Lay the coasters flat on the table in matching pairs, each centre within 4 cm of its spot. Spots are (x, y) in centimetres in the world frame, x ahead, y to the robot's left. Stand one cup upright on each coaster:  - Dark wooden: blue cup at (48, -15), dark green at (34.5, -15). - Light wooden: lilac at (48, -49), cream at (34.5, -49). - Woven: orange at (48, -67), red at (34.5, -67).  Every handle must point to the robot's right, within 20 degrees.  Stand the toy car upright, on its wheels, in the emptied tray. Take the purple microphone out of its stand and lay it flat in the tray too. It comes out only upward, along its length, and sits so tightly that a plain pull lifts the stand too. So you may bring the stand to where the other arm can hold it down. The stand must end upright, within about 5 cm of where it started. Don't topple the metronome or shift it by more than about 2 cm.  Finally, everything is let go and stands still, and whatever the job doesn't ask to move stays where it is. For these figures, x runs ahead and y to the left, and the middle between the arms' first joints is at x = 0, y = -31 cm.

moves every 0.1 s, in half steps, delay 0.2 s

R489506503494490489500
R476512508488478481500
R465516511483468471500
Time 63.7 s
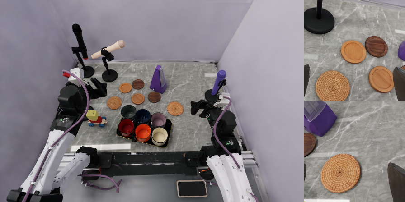C559 R569661344487517598597524509089 L438642358507517598596473497089

R457508511485460467500
R454496509490456466500
R454492509492454468500
R454494509493452469500
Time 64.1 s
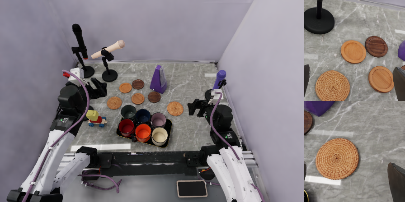C559 R565667346477532592597513520089 L438642358507517598596473497089

R454496509493450469500
R454500509495448470500
R454498509496446472500
R454500509496446475500
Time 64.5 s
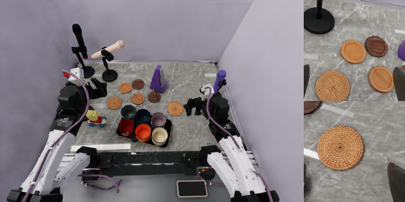C559 R559670348464544582592502539089 L438642358507517598596473497089

R452500510496444475500
R457502511496444477500
R458502513498442479500
R461504515498442479500
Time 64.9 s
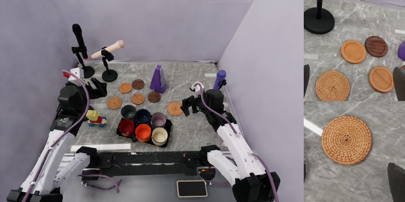C559 R554675350452555568580495560089 L438642358507517598596473497089

R462508517497442480500
R465512517497442480500
R465514514495440482500
R462518508495440482500
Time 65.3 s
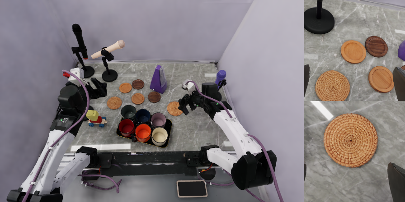C559 R550679354444564552563492577089 L438642358507517598596473497089

R459518506497438483500
R456520500495438485500
R456520497494438486500
R456520494494440486500
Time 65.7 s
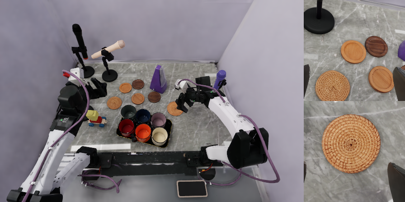C559 R546684357440572534540490591089 L438642358507517598596473497089

R454522490493440488500
R454524485493440490500
R453528483491440492500
R454532479490440493500
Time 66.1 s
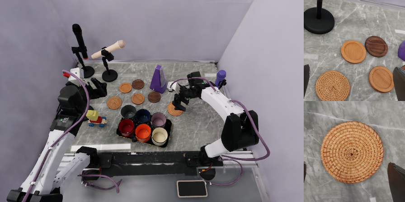C559 R541690359440579515514492599089 L438642358507517598596473497089

R453534478490440493500
R457536476490442496500
R461534474490448499500
R468530476490456502500
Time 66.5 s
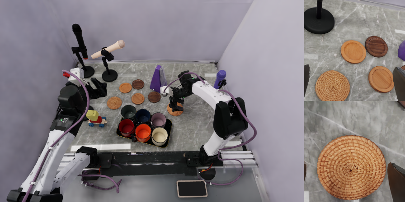C559 R535697358444583496487496599089 L438642358507517598596473497089

R477514478492468503500
R480508481493478504500
R482504484493484504500
R484506485493486504500
